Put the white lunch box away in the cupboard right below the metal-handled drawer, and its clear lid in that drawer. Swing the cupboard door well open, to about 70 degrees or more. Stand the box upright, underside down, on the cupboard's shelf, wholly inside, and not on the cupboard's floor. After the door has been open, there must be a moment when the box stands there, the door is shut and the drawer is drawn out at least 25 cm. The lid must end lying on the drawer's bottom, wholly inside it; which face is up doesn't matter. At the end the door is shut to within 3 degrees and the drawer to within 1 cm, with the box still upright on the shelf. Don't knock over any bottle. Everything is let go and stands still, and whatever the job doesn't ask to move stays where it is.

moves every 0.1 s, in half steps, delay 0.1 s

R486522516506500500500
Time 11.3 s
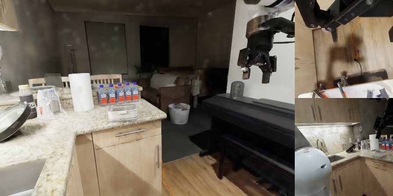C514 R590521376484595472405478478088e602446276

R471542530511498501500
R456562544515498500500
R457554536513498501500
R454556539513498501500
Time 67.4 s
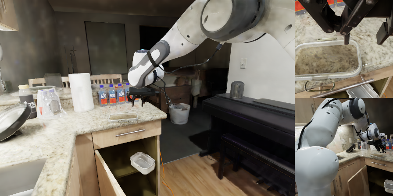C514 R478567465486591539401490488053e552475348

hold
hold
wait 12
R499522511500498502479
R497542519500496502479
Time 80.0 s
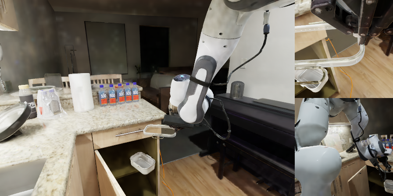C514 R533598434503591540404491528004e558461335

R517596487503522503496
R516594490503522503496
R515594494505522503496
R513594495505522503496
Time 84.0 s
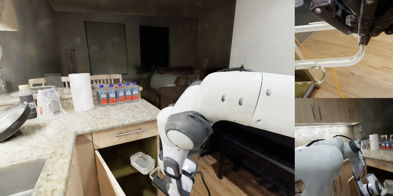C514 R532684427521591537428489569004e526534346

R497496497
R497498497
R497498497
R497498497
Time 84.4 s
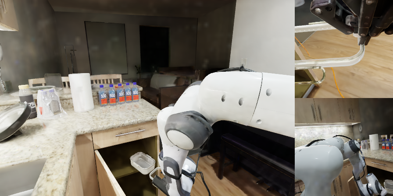C514 R532684427521591537428489568004e526534346

R500496498
R500496498
R500496498
R500496498
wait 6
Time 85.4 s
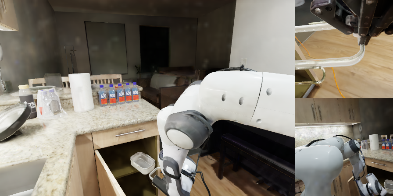C514 R532684427521591536428489568004e526533346

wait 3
R486500516
R472498530498498500496
R459498543
R454500553494500501496
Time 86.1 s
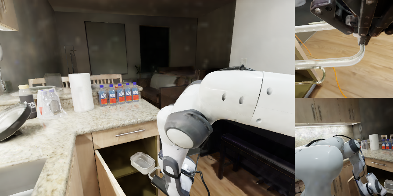C514 R530683428520591537427489567004e527533346

R453502557494500501496
R453506559492500502496
R453506559494500501496
R451508560494498501496
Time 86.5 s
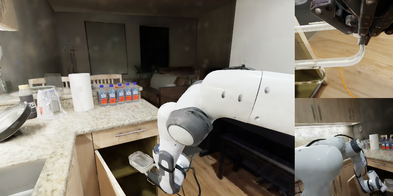C514 R523681434519592535427489568004e529533349

R451510560
R451514560496498499496
R452518562496498499496
R452522562
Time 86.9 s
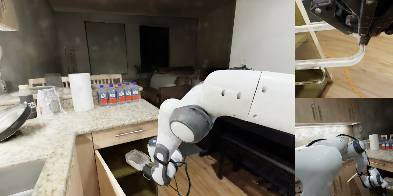C514 R516679441518593533427490568004e532534352

R467524548
R470526545498496500496
R474526542
R473526540
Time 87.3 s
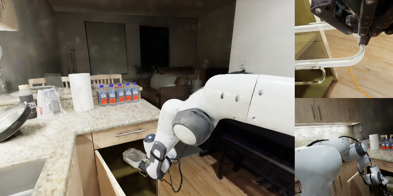C514 R511679447517594531427491568004e535538354

R480522534
R481522532
R482522527
R484522525
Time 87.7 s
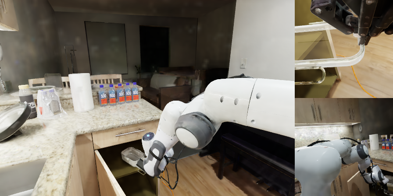C514 R508679451516594530427491567004e537542355

R484522525500498498496e536556511
R486520524e538556511
R488520526
R494518524
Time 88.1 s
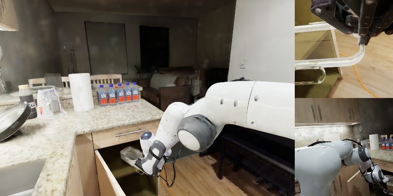C514 R505680452516594529425492566004e539545356

R496518517
R497520511
R500520508
R501518506
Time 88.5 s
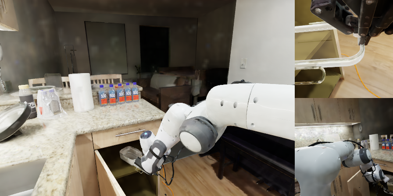C514 R504680454515594529426491566004e541547356

R502518508
R498512509
R491504513
R483492515
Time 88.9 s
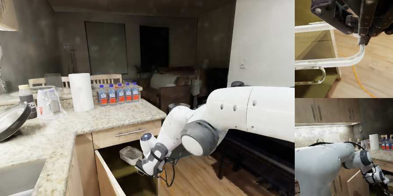C514 R506683454517594529426493567004e542550356

R483486513
R488486509
R495492503
hold
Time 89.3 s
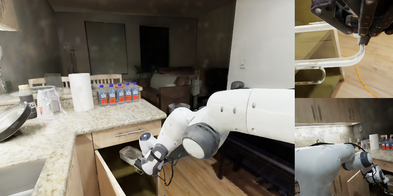C514 R504682455516594530426491567004e543552356

hold
R503500497
R503500497
R503500497
R503500497
R503500497
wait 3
